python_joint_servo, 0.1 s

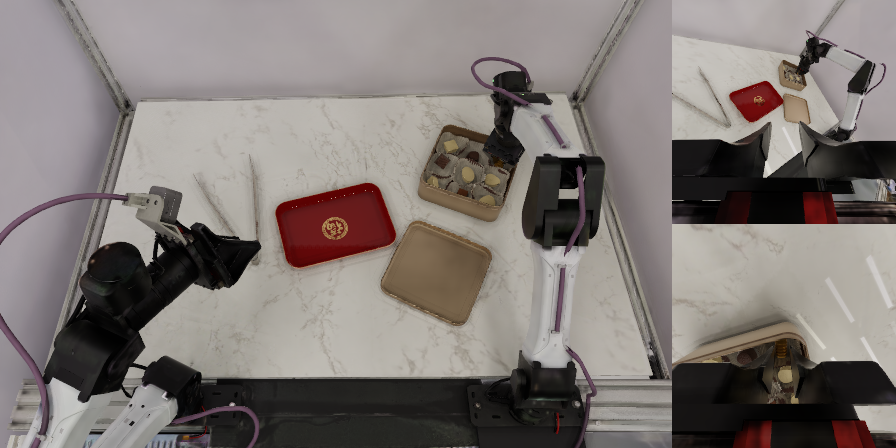R joints -1 138 117 -48 19 35, 530 -343 31, 35 -31 -88, -63 -78 2, 23. L joints -24 26 45 -30 11 -28, 180 169 300, 80 -58 -19, -43 -76 49, 45. Camera -169 7 955, 50 3 -86, 0 -100 -3
right.servo_j([-0.022, 2.409, 2.048, -0.830, 0.332, 0.604])
right.gripper.move(0.023)
left.servo_j([-0.417, 0.454, 0.784, -0.521, 0.198, -0.480])
left.gripper.move(0.045)

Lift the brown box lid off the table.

right.servo_j([-0.021, 2.294, 2.028, -0.828, 0.340, 0.610])
left.servo_j([-0.570, 0.573, 0.798, -0.491, -0.016, -0.480])
left.gripper.move(0.024)
